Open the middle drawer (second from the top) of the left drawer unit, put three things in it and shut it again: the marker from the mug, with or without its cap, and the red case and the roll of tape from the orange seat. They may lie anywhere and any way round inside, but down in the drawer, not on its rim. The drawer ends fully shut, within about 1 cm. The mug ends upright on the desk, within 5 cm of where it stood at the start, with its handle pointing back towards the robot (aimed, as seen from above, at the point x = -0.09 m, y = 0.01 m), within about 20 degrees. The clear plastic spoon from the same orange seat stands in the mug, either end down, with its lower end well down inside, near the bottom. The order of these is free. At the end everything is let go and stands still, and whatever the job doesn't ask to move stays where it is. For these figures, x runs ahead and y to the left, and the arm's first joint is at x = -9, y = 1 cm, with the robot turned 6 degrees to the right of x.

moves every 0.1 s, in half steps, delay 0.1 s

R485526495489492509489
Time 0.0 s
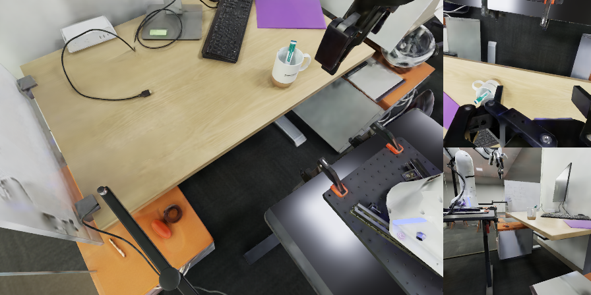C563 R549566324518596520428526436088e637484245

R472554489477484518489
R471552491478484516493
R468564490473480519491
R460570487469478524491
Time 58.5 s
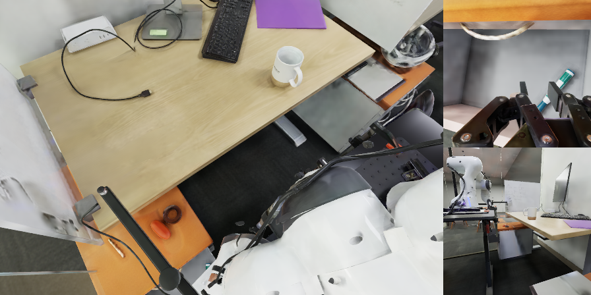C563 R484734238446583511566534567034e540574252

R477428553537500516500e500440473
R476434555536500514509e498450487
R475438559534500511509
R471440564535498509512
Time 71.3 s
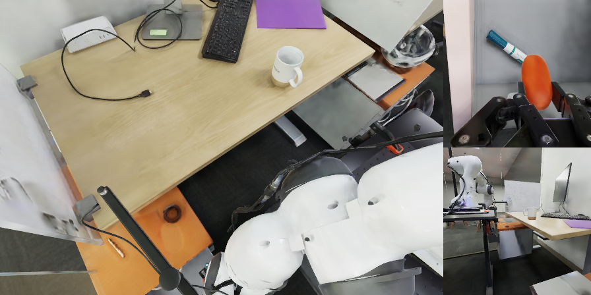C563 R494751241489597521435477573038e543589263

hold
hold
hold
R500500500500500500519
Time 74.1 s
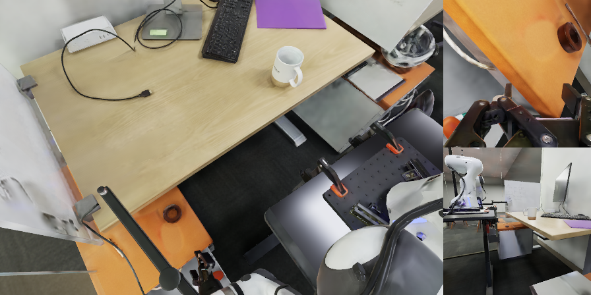C563 R478718257457566562525443578069e548567235

R461466544496530545500
R459472550495532542507
R458478554491532541500
R454488559488536538507
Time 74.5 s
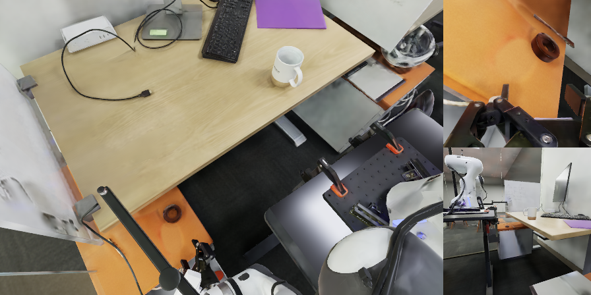C563 R473712265454558568549453573076e547567235

R453496562486538537500e478524543
R451504568484538537507
R449512574480540536500
R450520572481538534506
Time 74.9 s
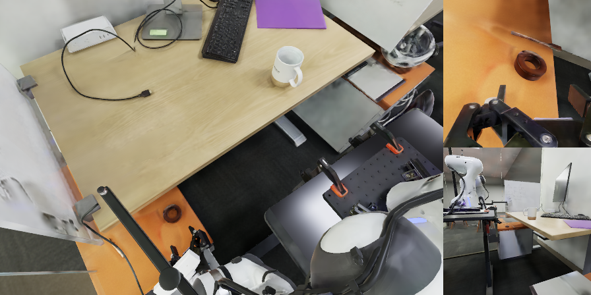C563 R467708276457554572570470565084e545567239

R451524566482534530500
R459528550484526524500
R465532537485520520500
R469536524486516517500
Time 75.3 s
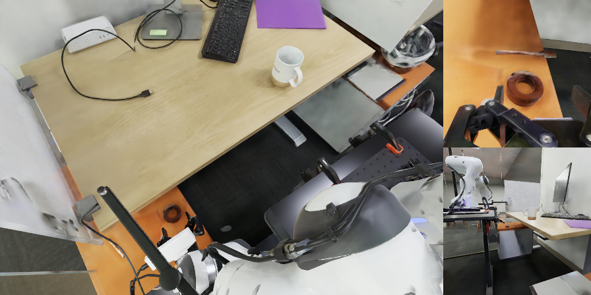C563 R462708288462554575584485553087e542569246

R474536517489512515500e493542542
R475536511490510511500e493540540
R477534507491508510500
R477530507493506508500
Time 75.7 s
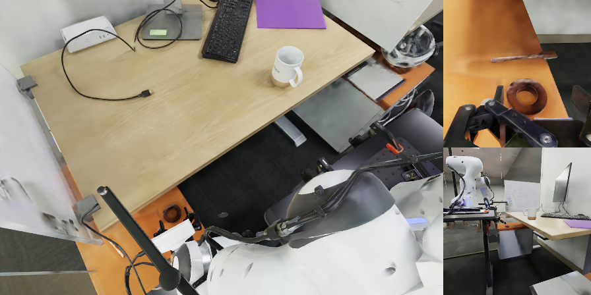C563 R460710293464555576588493547087e540571250

R477526505493504508500
R479526506493504508500
R480528502493504508500
R482526498494502504500
